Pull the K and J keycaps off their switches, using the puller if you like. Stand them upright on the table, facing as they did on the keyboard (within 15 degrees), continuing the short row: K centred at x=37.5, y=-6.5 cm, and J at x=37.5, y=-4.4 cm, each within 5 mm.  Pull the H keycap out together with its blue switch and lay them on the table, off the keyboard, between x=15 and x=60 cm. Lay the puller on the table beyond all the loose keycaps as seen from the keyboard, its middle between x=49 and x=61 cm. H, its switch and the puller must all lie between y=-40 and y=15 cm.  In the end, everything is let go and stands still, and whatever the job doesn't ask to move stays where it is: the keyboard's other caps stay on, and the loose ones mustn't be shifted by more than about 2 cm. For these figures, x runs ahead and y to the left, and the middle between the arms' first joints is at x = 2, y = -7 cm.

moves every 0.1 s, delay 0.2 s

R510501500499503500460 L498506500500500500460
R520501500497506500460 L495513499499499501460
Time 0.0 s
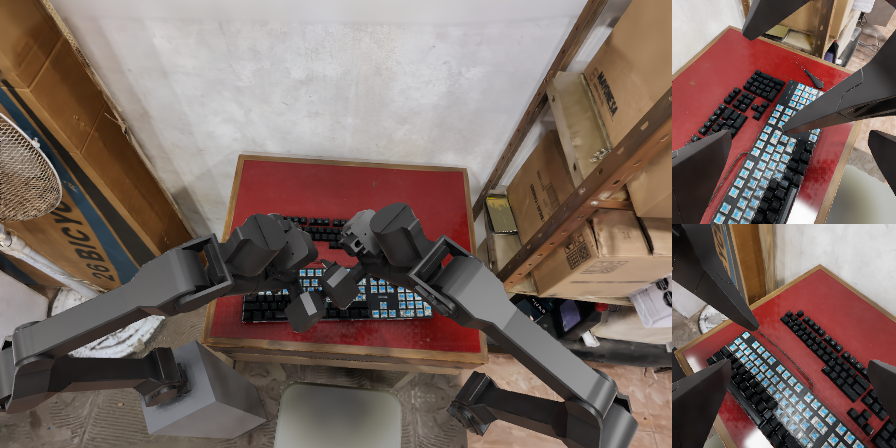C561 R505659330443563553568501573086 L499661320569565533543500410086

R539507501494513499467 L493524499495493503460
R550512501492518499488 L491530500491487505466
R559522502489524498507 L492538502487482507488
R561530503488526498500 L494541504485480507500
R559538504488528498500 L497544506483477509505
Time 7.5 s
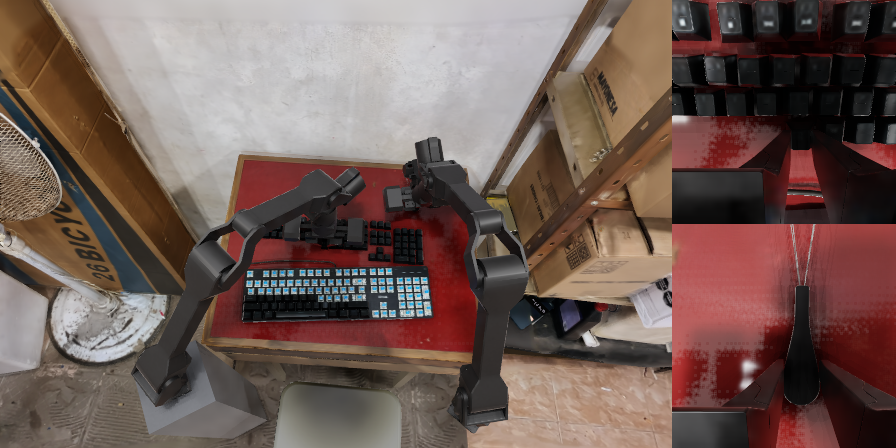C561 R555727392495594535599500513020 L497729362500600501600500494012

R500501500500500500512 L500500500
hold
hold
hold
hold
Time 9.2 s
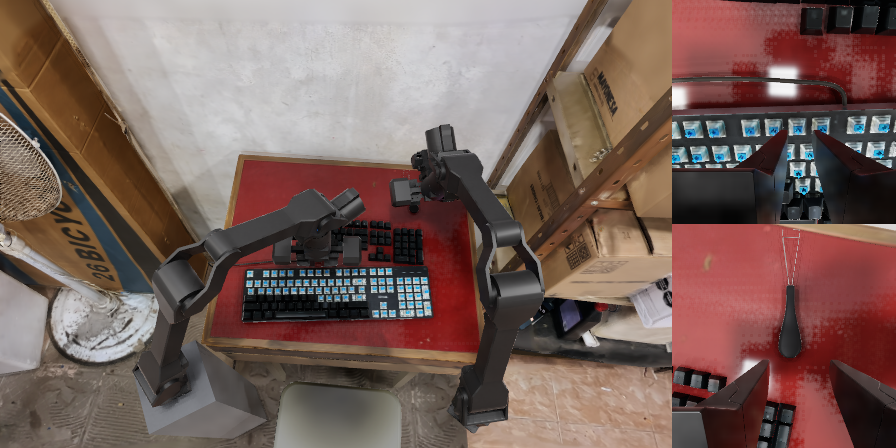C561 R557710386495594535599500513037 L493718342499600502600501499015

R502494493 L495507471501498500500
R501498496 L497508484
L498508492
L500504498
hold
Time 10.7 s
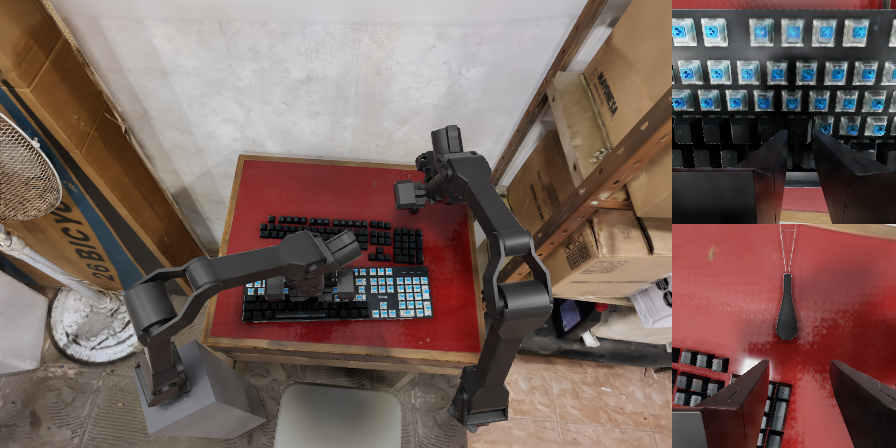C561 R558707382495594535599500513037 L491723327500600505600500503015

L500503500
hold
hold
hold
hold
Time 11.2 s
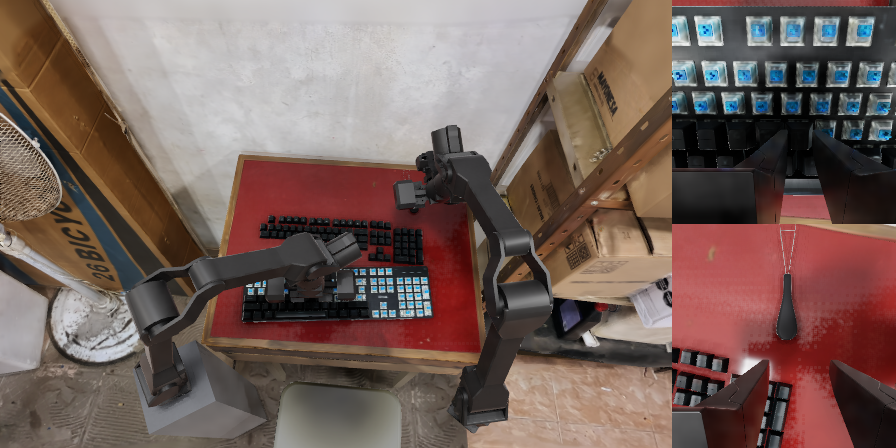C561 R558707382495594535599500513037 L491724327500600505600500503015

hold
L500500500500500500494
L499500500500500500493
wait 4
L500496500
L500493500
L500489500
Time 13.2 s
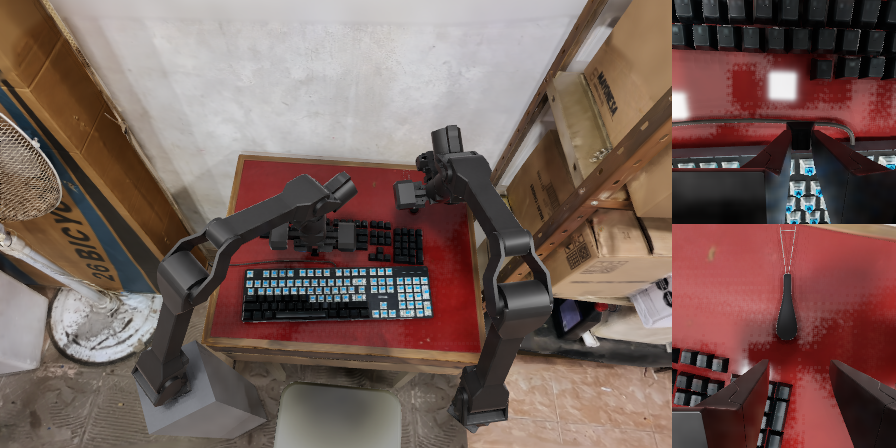C561 R558707382495594535599500513037 L491720355500600502600500497011

L500505510499501500500
L500503504
hold
hold
hold
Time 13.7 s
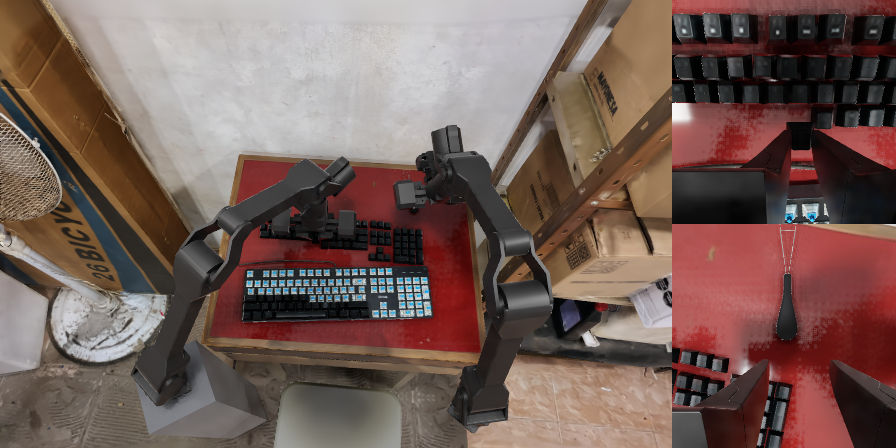C561 R558707382495594535599500513037 L492722363499600500600501495011

L500506500
L500512500
L500515499
L500514500
L499511500
L500507500
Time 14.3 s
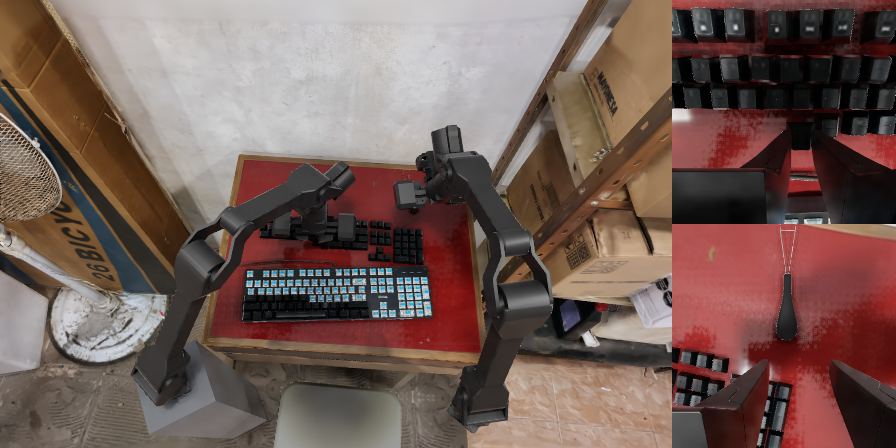C561 R558707382495594535599500513037 L492726363499600500600501495011

L500504500
L501503500
hold
hold
hold
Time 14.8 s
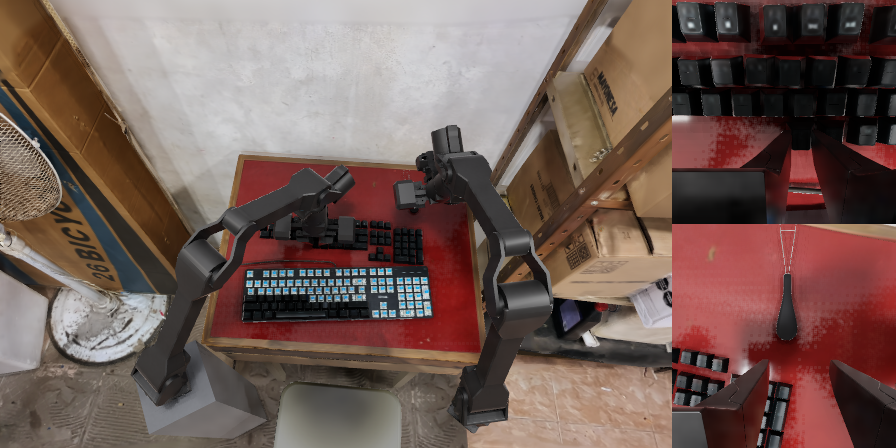C561 R558707382495594535599500513037 L492729363499600500600501495011

hold
hold
L499501500500500500506
L500500500500500500506
L500500500500500500505
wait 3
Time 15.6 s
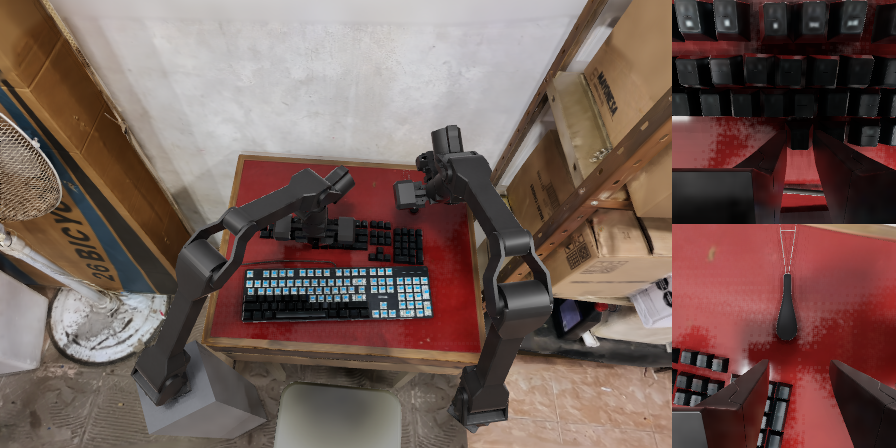C561 R558707382495594535599500513037 L492729362499600500600501495016

L500496500
L500492500
L499484495
L498480490501499500500
L497480474501498500500
L495482462501497500500
L493489455
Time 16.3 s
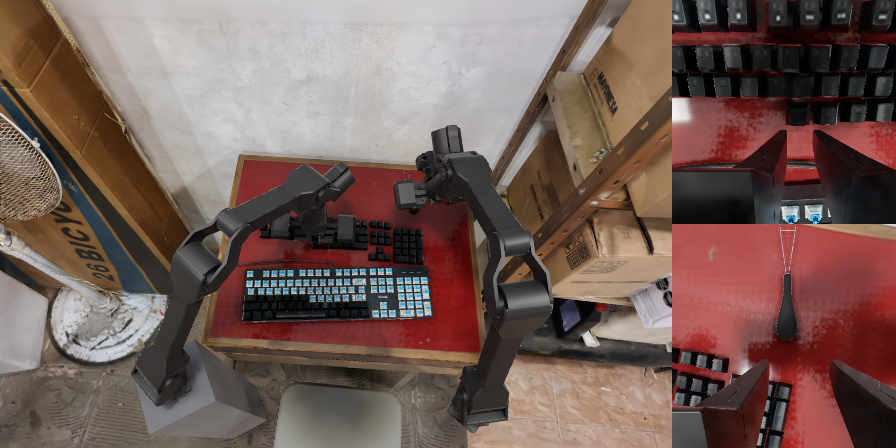C561 R558707382495594535599500513037 L491723359500600501600500495016

L493493454501497500500
L493499453501497500500
L494501453502497500500
L495506462502497500500
L496508471501497500500
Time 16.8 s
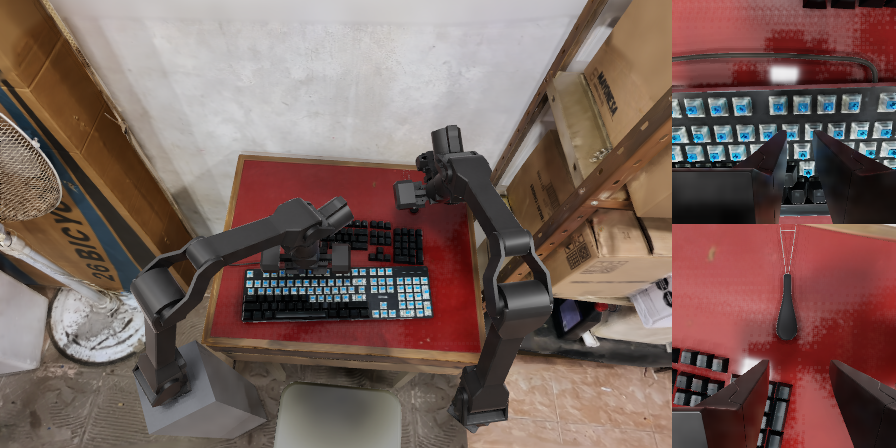C561 R558707382495594535599500513037 L488718337500600503600500500016

L497508484
L499508492
L499504498
hold
hold
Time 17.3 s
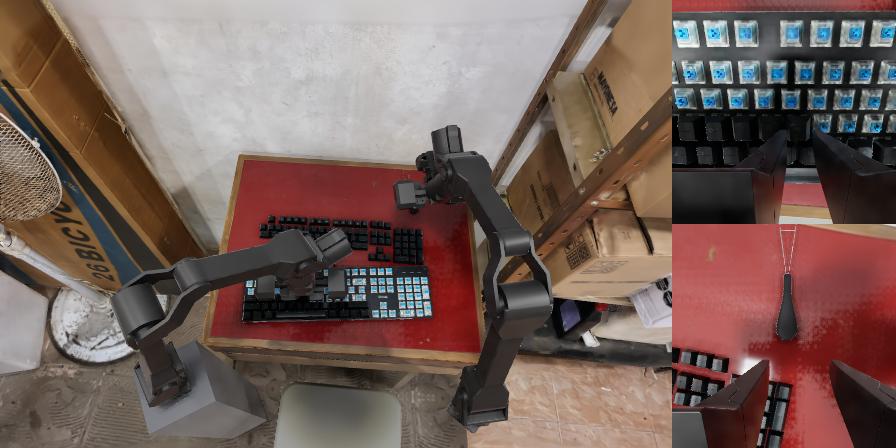C561 R558707382495594535599500513037 L486721327499600504600501502016

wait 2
L500503500
L500507501
L500507501
L500506501
L499504500
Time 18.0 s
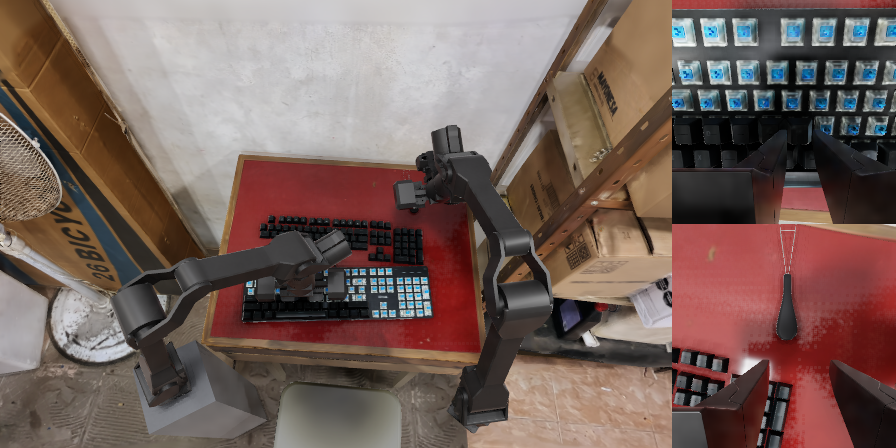C561 R558707382495594535599500513037 L486723327500600504600500502016

L500503500
L499502500
hold
hold
hold
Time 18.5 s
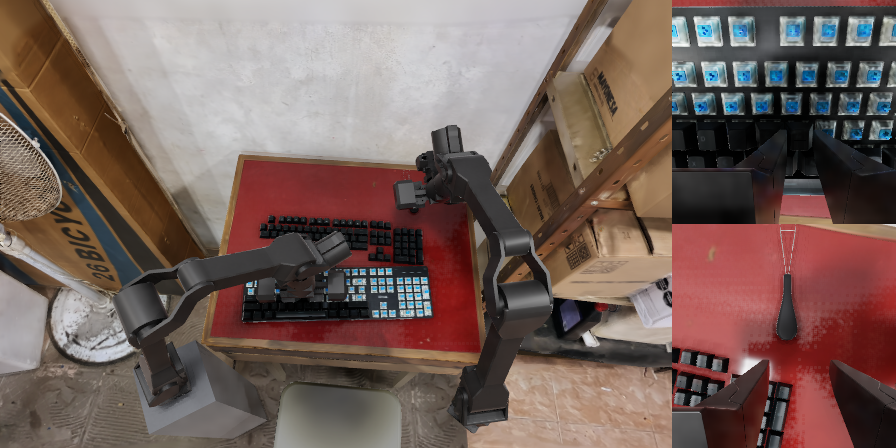C561 R558707382495594535599500513037 L486724327500600505600500502016

hold
L500500500501499500493
L500501500500499500493
hold
hold
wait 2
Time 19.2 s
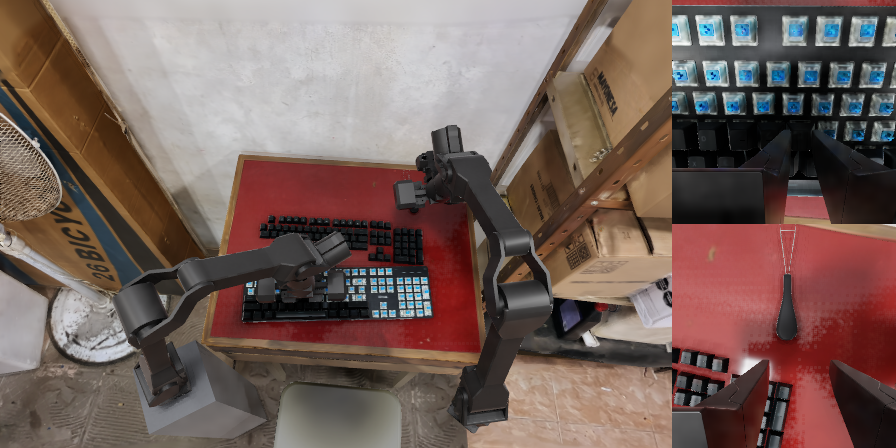C561 R558707382495594535599500513037 L486724327500600505600500503012

L500496500
L500491499
L500484499
L500479499
L499481510506503499500
L498485520511505498500
L495489537515507498500
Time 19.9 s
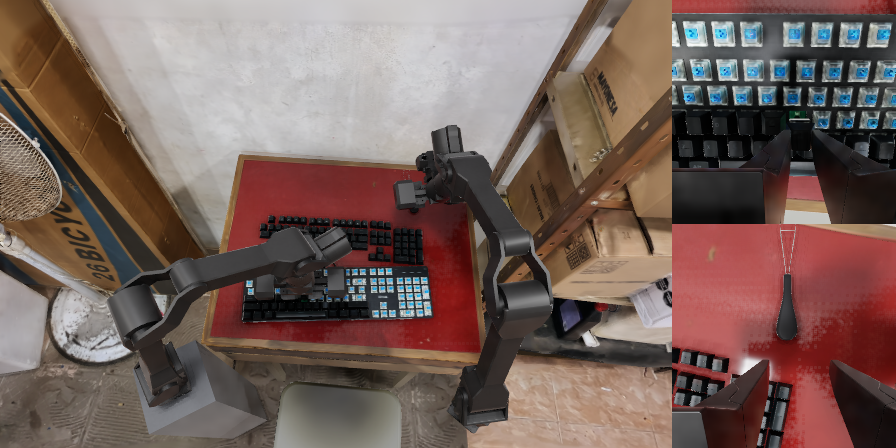C561 R558707382495594535599500513037 L486718327500600506600500503012

L494492548517508497500
L493496552519510497500
L493499552521511497500
L494502552522511496500
L494504552523511496500
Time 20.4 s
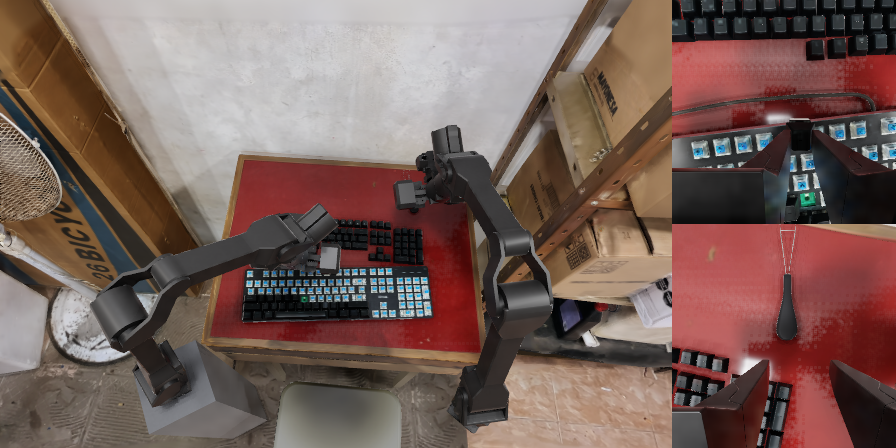C561 R558707382495594535599500513037 L484715347508595532599496488011

L494505551523511496500
L494507551522511496500
L496511550521510497500
L497513549520509497500
L498516539517508497500
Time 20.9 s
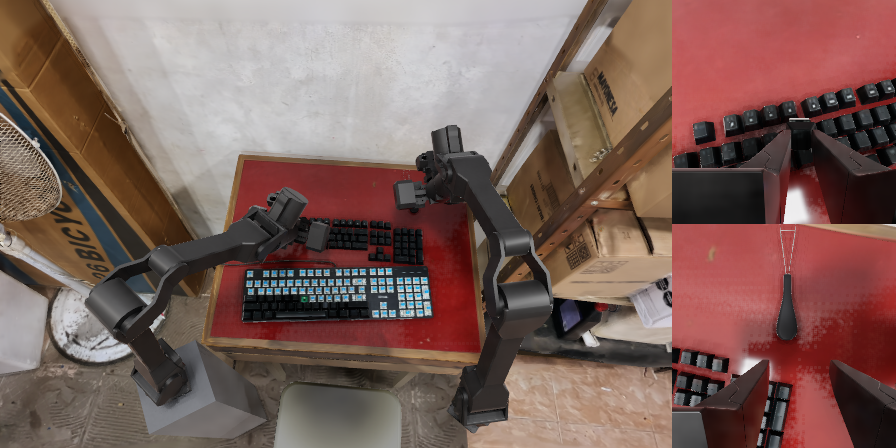C561 R558707382495594535599500513037 L481718373524575562595496467011

L498516531515507497500
L500514518509505498500
L501511510504503500500
L501507505
L501504503
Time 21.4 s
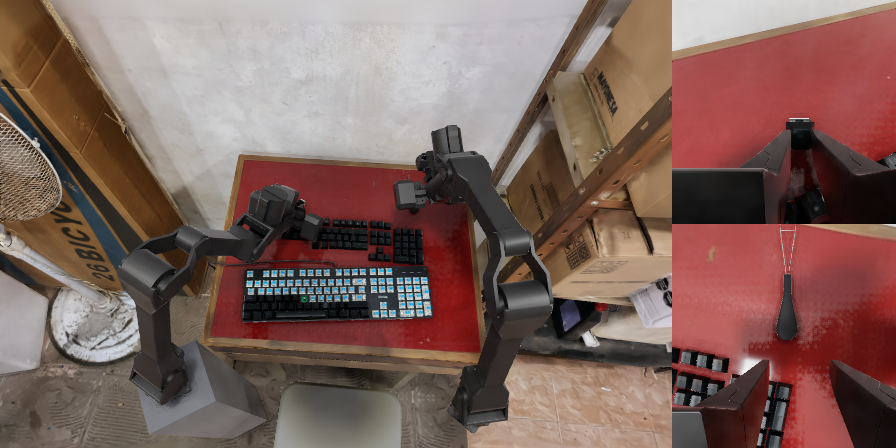C561 R558707382495594535599500513037 L481725389536558574590501456011

L500501501
L500500501
hold
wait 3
L500499500500500500515
L500499500500500500515
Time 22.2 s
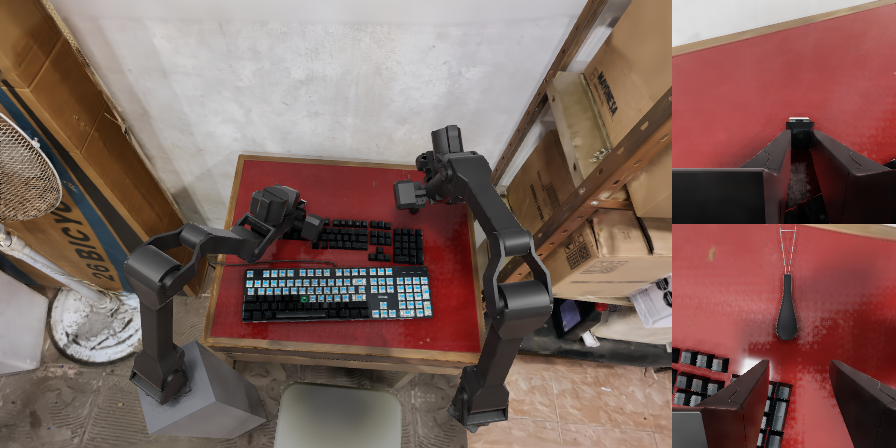C561 R558707382495594535599500513037 L481727390536557574590501456011

L500500500500500500510
hold
hold
hold
hold
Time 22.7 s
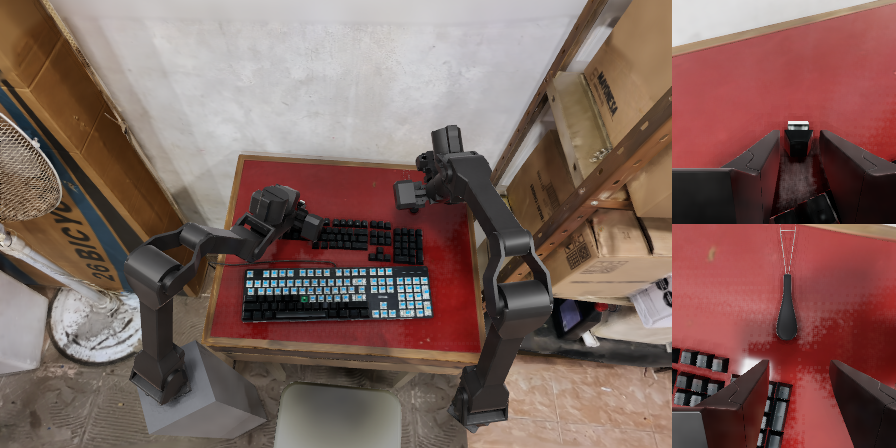C561 R558707382495594535599500513037 L481727390536558574590501456024

L499495498
L498489496
L495481489
L493477483
L490475476
L488475472
L488482474
